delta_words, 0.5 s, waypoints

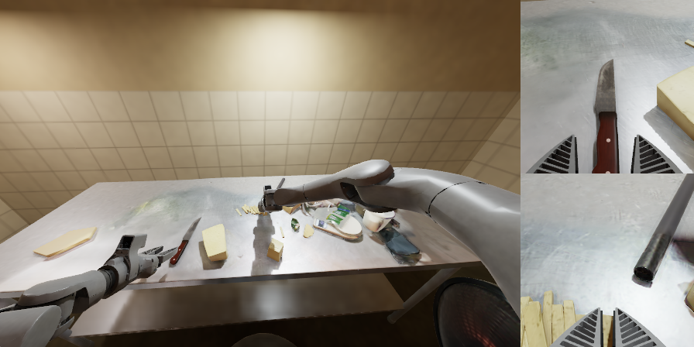R 33 638 687, -5 74 67, 100 0 8, 10. L -370 567 366, 4 66 75, 100 0 -5, 54. Base. Camera 658, 0 50 86, 100 0 0

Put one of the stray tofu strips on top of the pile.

R right 1 up 27 near 1 tipaway 0 close 1 L right 0 tipaway 0 open 1 B500500500
